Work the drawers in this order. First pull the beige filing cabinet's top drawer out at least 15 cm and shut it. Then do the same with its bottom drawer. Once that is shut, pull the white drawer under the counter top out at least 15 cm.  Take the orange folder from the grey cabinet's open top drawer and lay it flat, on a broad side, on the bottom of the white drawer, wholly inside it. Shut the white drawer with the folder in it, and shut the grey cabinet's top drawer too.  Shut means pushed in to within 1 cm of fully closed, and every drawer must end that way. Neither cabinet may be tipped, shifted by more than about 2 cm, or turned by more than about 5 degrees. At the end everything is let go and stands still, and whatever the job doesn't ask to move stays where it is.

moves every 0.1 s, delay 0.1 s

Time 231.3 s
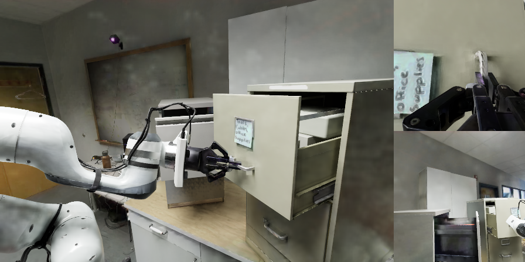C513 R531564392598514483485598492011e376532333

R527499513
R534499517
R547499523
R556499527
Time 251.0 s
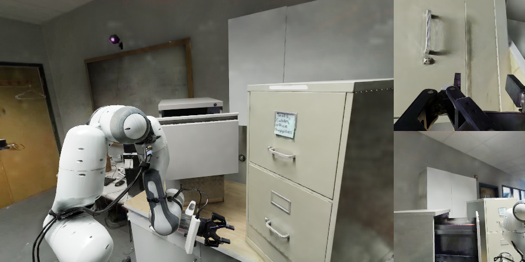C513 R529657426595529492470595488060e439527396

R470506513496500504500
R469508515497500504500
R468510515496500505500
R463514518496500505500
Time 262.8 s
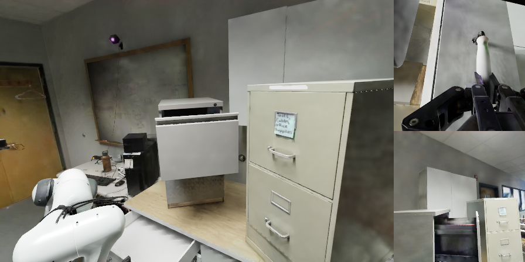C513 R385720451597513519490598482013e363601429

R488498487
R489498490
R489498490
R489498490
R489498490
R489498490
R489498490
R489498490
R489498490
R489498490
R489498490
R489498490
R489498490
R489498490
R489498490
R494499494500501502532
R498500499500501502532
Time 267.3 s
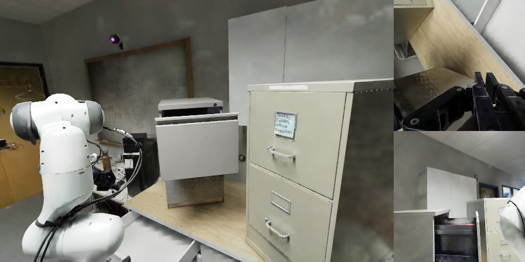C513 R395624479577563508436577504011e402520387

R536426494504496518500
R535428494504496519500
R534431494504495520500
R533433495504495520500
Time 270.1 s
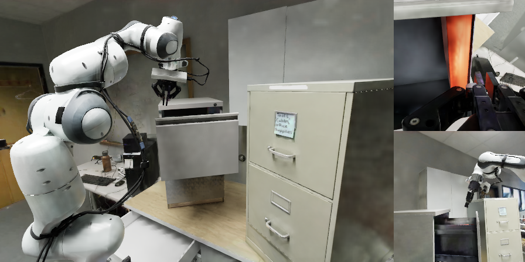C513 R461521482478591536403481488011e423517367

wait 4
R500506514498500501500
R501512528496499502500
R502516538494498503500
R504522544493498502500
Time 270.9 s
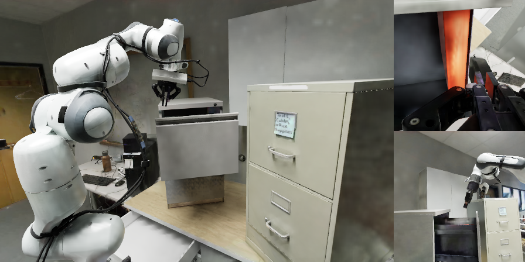C513 R460523485475590535403478487011e424517371

R505526545493498501500
R506527542493499500500
R507531533495499500500
R508533524496500500500
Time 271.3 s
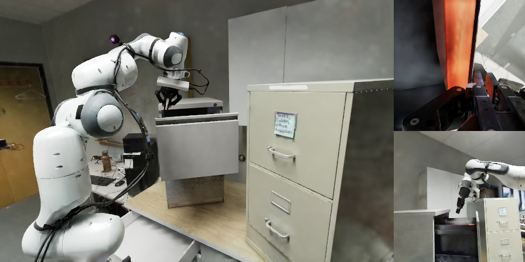C513 R458530497471591529404474487011e424519384

R508533516
R507521510
R505519505
R504518501
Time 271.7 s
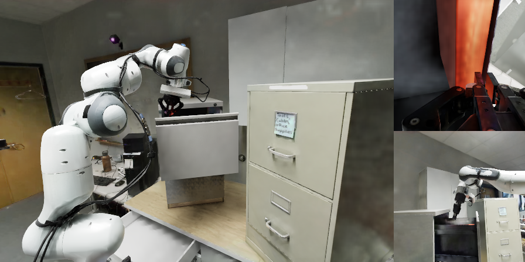C513 R460541503471593523404474487011e425521391

R502519500
R500516498
R498514496
R497511495
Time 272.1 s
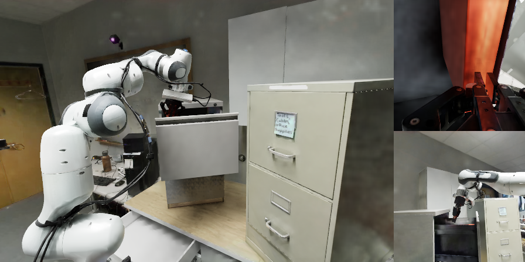C513 R461546505471593524405473488011e424521391

R497511495
R498509495
R498509494
R499510494
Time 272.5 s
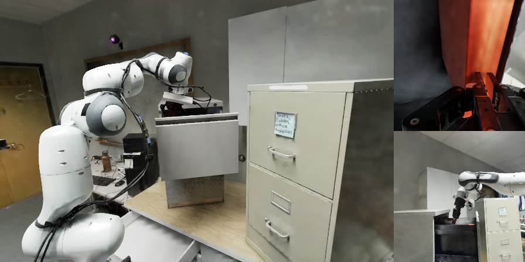C513 R461549505470592524405472488011e424521389

R499511494
R499509494
R499509494
R499509494
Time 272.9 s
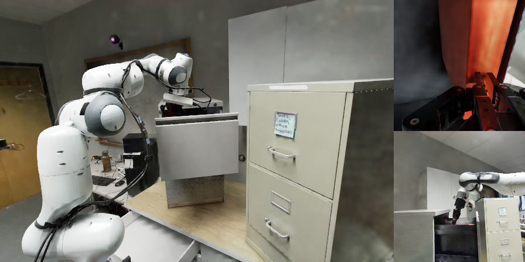C513 R461549505469592525405472488011e424520388

R499509494
R499509494
R499509494
R499508495
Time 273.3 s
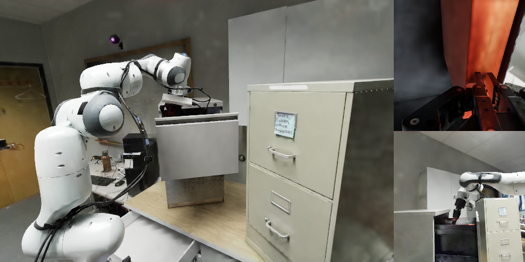C513 R461549505472592527404474487011e424520386

R500508495497500501500
R500508497497500501500
R500508497497500501500
R500508498497500501500
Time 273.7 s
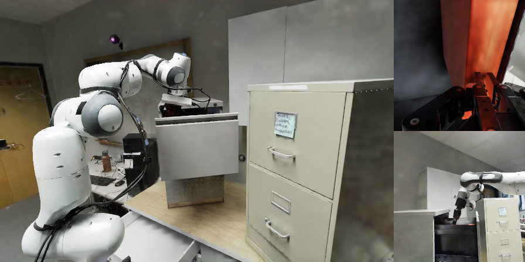C513 R460549504472592528404474487011e424519384

R500508498497500501500
R500508498497500501500
R500508498497500501500
R500508498497500501500
R500508498497500501500
R500508498497500501500
R506510498497500501500
R512512499497500501500
R516512500497500501500
R521512500497500501500
R521512500497500501500
R520512501496500501500
R517512502496500501514
R514511503496499501514
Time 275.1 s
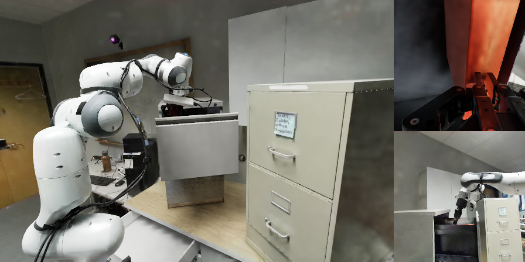C513 R463549504472592528404475487011e424519384

R511512503496499501525
R509512503496499501516
R509513503496499500514
R509514503496499499506
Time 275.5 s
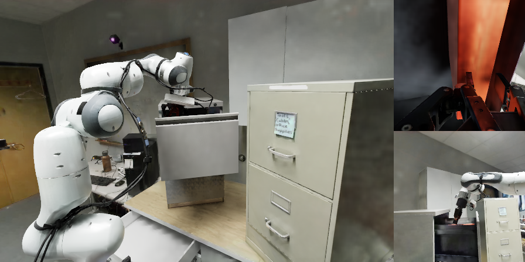C513 R464549504473592529404475487037e424519385

R508515503496499495500
R507516502497500490500
R505517502498500484500
R500517501499500481500
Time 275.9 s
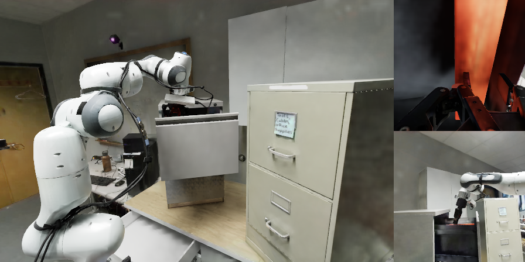C513 R466550504480594528402483487040e424519384

R494516501500500480500
R492516500501501479500
R492516500502501480500
R492515500502502481500
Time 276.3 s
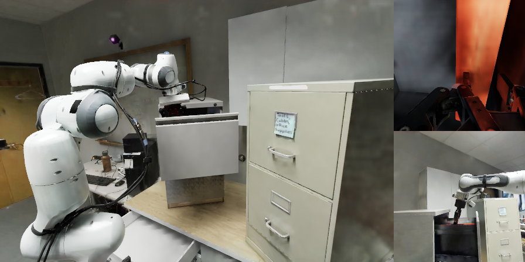C513 R468552504504596529402509485040e422517376

R493512500502502486500
R495510501502503490500
R498505501502503493500
R501500501502504494500
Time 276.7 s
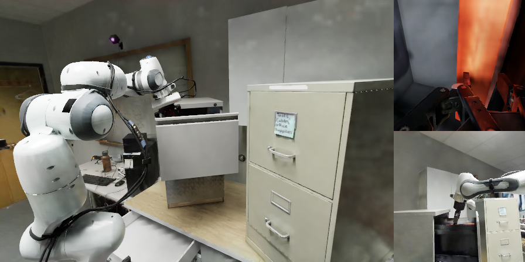C513 R465553504522592532405528484040e420516369

R502496501502504494500
R503492502502505494500
R504491502502505496500
R505491502503505499500
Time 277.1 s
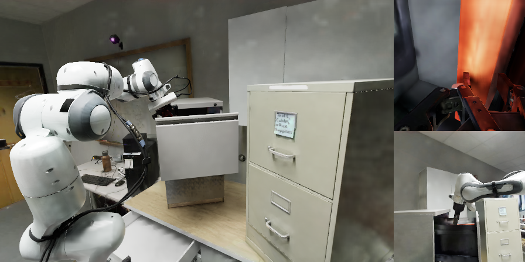C513 R464553504530590532408537483040e420516367

R505491503503504501500
R504491503503504502500
R504490503503504502500
R504490503503504502500
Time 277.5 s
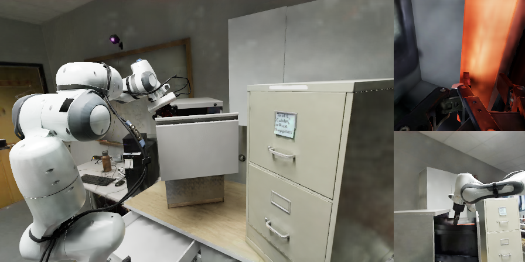C513 R465553504532589532409538483040e420516366

R504490503503504502500
R504491503503503501500
R504492503
R504494503
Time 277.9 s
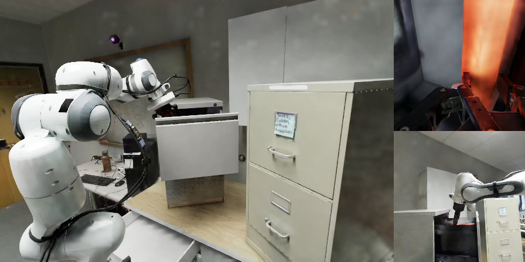C513 R465552504532589532408538487040e420516366

R504497503
R503499503
R502501503
R501502503
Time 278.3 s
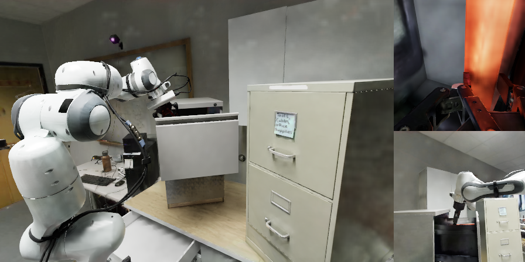C513 R466550504532589533408538488040e420516366

R500502503
R500502503
R500501502
hold
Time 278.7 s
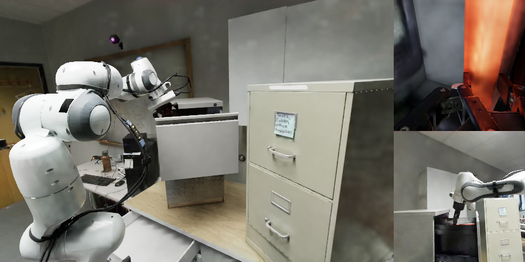C513 R466551504532589533408537488040e420516366

hold
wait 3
R502500499
R503500500
R505500500499499502513
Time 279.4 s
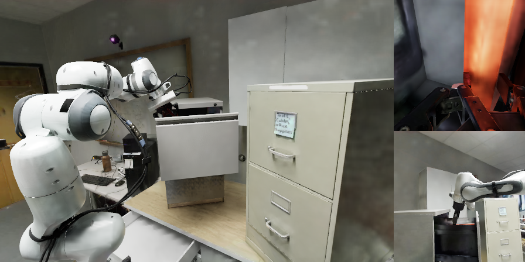C513 R466551505532589533408537488040e420516367

R506500501499499504513
R506501501498499507521
R505502501498500508512
R504504500497500512511
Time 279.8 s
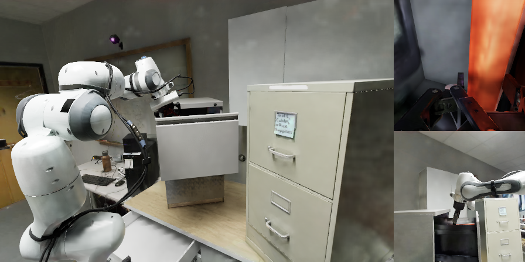C513 R467551505527590534406533488057e420516368

R502506499496500515500
R501507498495500519500
R501508498495499522500
R500513499494499524500
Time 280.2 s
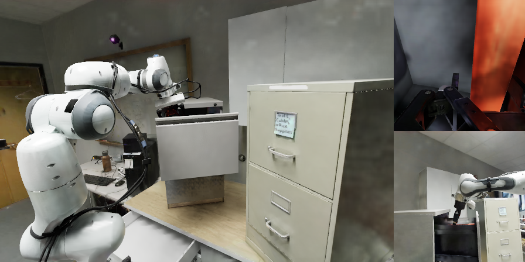C513 R468552505514593533403519488064e421517372

R499516500494499524500
R498518500495499520500
R496518499495499516500
R495514499496499510500
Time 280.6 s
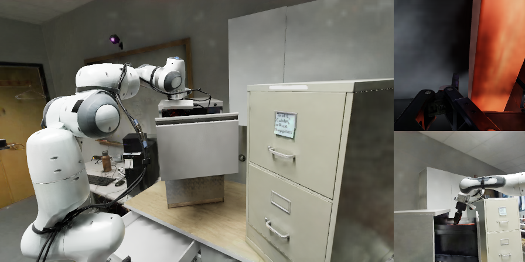C513 R468557505488595530401491487064e423518380

R494509498496499506500
R494503497497499503500
R495500495497499502500
R496498494498499501460
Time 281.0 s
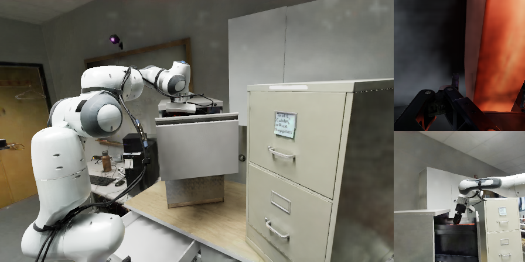C513 R468559506482594528402485487064e423519383

R497498494498499501460
R497500494497499501460
R496501494497499501460
R496501494497499501460
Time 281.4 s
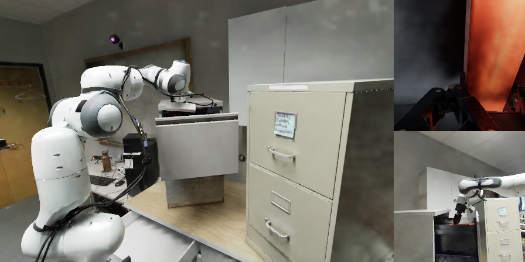C513 R468559506482594528402485487047e423519383

R496500494497499501460
R497496491497499501460
R497492490
R498489485499499499490
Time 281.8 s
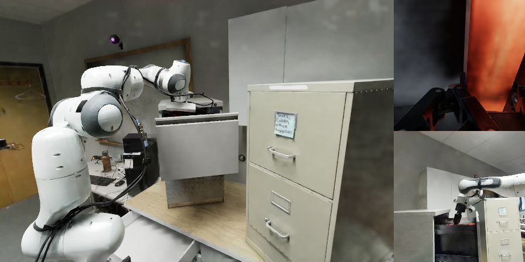C513 R468559506482594527402485487047e423519384

R498487482
R499485477500499497490
R499483473501499496490
R499484473501500496490
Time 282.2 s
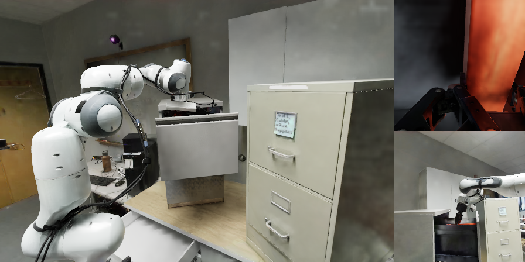C513 R469558503482595525402485487047e424519383

R497487473501499496490
R497489473501499496490
R497490473501500497490
R497490474501500497490
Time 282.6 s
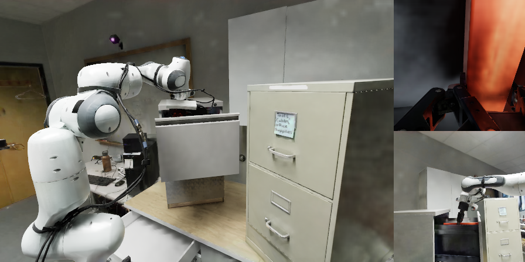C513 R470556500484595525402487486047e423518380

R497491474502500497490
R497491475502500496490
R497491476502500496490
R496491479502500497490
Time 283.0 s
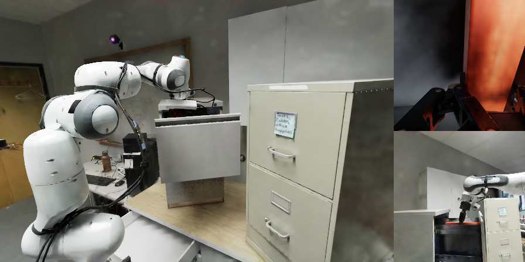C513 R470556496485595525402488486047e423518376

R496491482501500497490
R496492485
R496492487
R496492487
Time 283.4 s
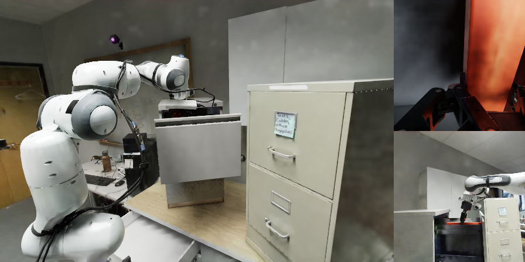C513 R470556495485596526402489485047e423517374

R496492487
R496492488
R497492490
R497493493
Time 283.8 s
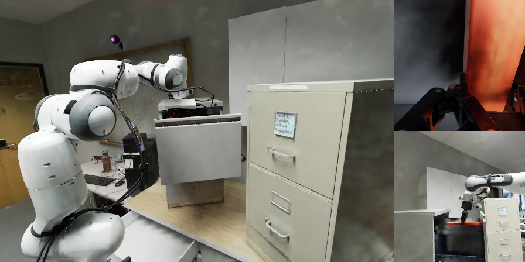C513 R470555493487596525402491484047e423517372

R498496497
hold
R500502503
R501502504
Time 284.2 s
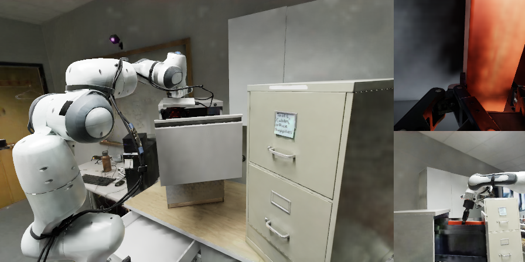C513 R469553490487595527402491485047e423517368

R501502504
R501501504
R501501504
R501500504
R501500504
R501500504
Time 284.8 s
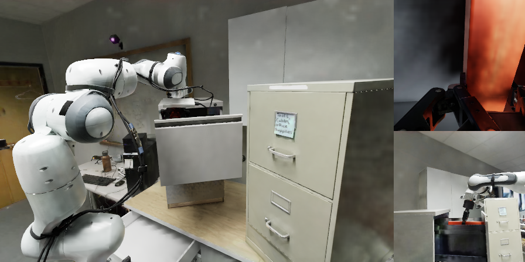C513 R469554490487596526401491485047e423517368

R501499504
R501498504
R501497503
R501497503
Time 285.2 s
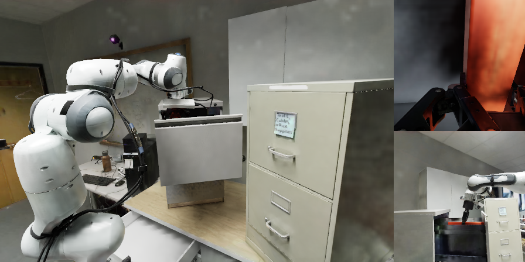C513 R469555491487596526401491486047e423517369

R501497502
R500498502
hold
hold
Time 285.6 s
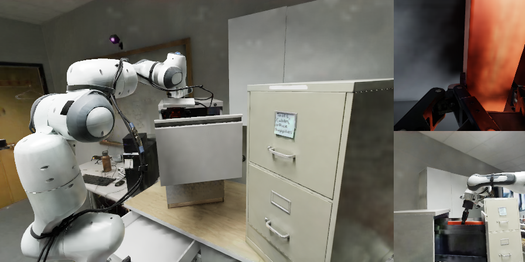C513 R469554491488596526401492486047e423517370

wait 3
R501494504500500499490
R503487508500499496490
R505471512501498494490
R506457515501498493490
